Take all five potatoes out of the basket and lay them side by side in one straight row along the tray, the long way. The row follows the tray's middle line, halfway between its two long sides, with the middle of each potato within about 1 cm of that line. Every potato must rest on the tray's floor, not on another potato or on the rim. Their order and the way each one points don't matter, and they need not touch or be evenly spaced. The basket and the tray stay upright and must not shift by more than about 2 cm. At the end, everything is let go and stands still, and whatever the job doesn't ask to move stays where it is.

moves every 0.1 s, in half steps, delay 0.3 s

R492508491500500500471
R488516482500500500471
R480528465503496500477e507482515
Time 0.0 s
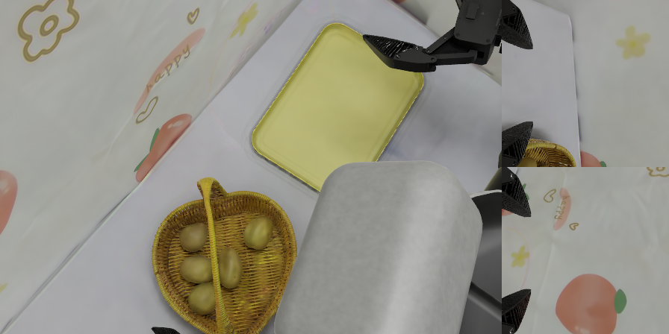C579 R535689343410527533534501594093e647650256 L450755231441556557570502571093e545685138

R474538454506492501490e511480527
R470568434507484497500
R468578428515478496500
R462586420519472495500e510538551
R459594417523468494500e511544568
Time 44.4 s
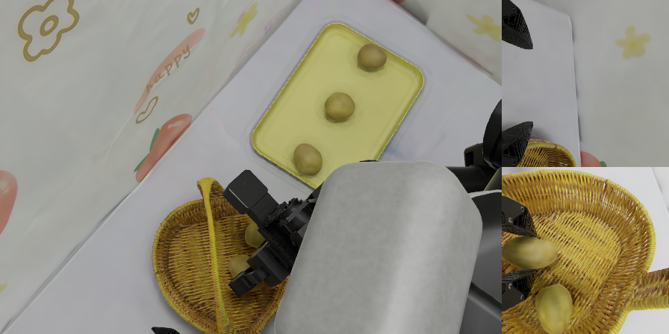C579 R497768258464591481564539566043e602714287 L450755231441556557570502571093e545685138

R513458561479518506490
R528462583494522499490
R541466598507524492490
R553474604514526489490
R559482609520526486490
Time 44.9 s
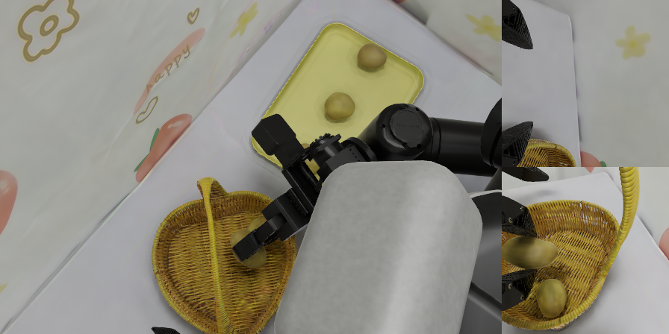C579 R498756269451580466567559544043e613707295 L450755231441556557570502571093e545685138

R568500610521526488490
R569510608519526495490
R573530600515522493490
R575544593512518490490
R567560583511508481490
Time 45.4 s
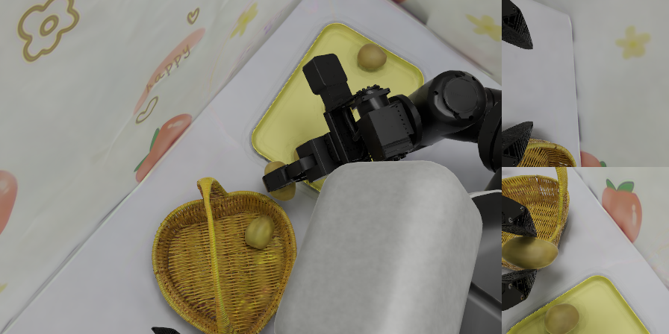C579 R512752296453587490581548534043e626698297 L450755231441556557570502571093e545685138

R561568569507500474490
R537562552505498478490
R525556537503496482490
R511546517501496489490
R504536512501498494490
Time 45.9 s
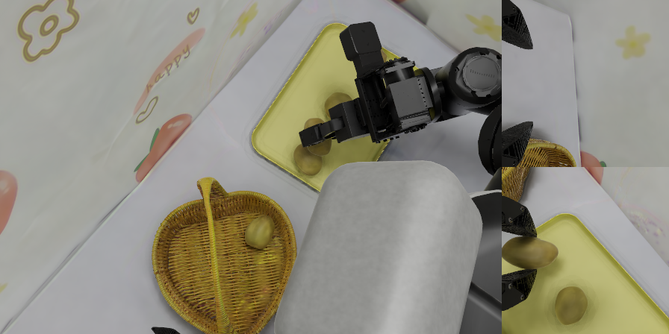C579 R528766317465594502590533530043e632690299 L450755231441556557570502571093e545685138

R503518503
R501504502
hold
hold
R500504503
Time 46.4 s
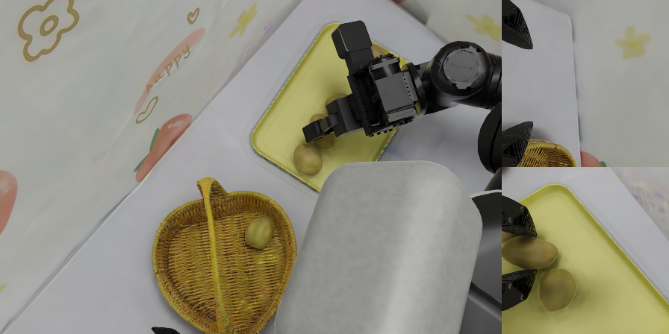C579 R531775321472596503591526532043e629692303 L450755231441556557570502571093e545685138

R501510502
R501508502502500499514
R500502500500500500514
R498500501500500500512
R500500500500500500505
hold
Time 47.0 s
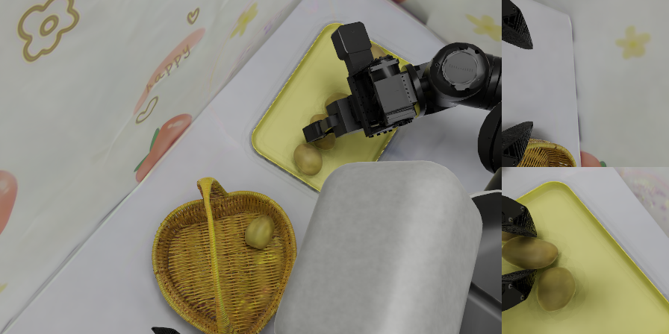C579 R531776321472596503591525533046e629692303 L450755231441556557570502571093e545685138

hold
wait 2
R504486499503498500500
R506472498504496499500
R504460492513488500500
R499454486520482502500
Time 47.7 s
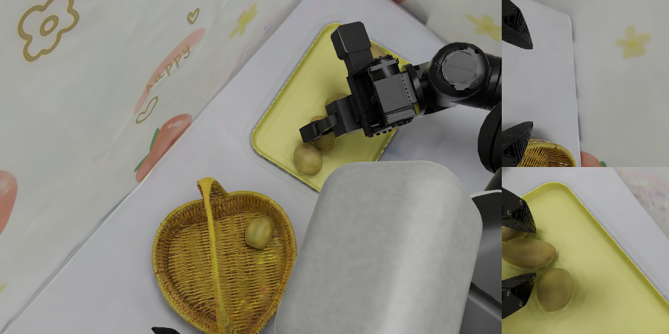C579 R531775321472596503591525533055e629692303 L450755231441556557570502571093e545685138

R491456473526474500500
R485458466530468499500
R472460453526460500505
R466462448524456498505
R454466452519452498500
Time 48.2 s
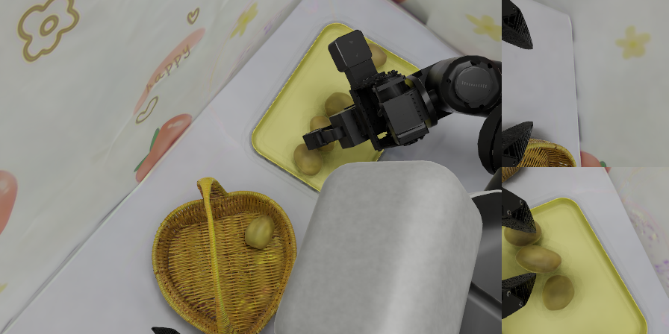C579 R530765319471594516585518551055e631690304 L450755231441556557570502571093e545685138

R446468446510450497500
R441472452507450497500
R437476451505448496500
R439482456506450501500
R439484456507450505500
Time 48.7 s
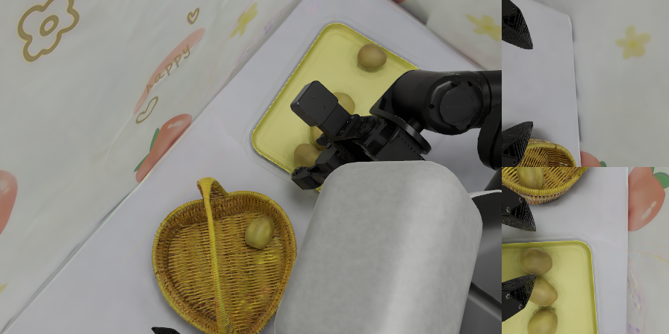C579 R521758305467593517556504583059e621694313 L450755231441556557570502571093e545685138

R451490455510450510500e438508537
R453492458513452516500e453502528
R465496459515454516500
R466498458515454519500
R474504454513454516500
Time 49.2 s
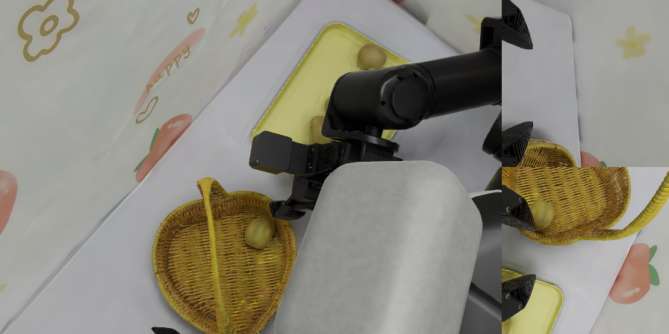C579 R508755292459591506512499599059e603700323 L450755231441556557570502571093e545685138

R479508458514458512500
R487514464513462507500e463484537
R494520467511466501500e456482538
R496522480509476495500
R499522486507484492500
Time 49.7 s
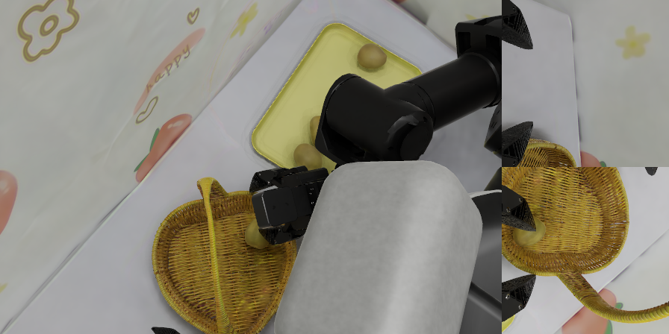C579 R501756282447585498473485595059e596700326 L450755231441556557570502571093e545685138

R497510493502492496500
R497502497e489492512
Re493492511
R501502504
hold
